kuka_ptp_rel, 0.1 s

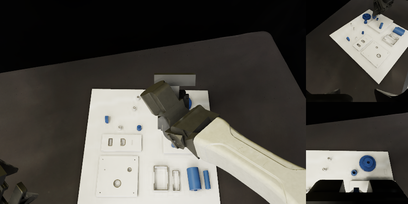R joints 26 102 74 -28 28 32, 401 -115 94, 65 -20 -74, -25 -97 4, 10. L joints 18 85 73 -66 45 71, 298 252 170, 38 -62 -69, -86 -52 0, 74. Camera 141 20 744, 44 -14 -89, -25 -97 3

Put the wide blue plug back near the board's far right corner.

R: PTP_REL {A1 -2.30, A2 -1.21, A3 -1.74, A4 1.62, A5 -1.93, A6 -2.22}
R: GRIP(0.0)
